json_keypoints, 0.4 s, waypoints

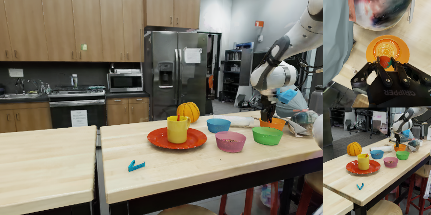R 413 -382 28, 2 -18 -98, -12 98 -18, 44. Camera -53 635 337, 79 -57 -22, -59 -81 -1
{"arm": {"points": [410.4, -361.1, 146.4, 416.6, -413.3, 34.0, 409.0, -351.2, 22.7]}}

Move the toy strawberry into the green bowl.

{"arm": {"points": [408.5, -354.7, 177.6, 411.8, -386.0, 61.2, 409.1, -363.4, 57.4]}}
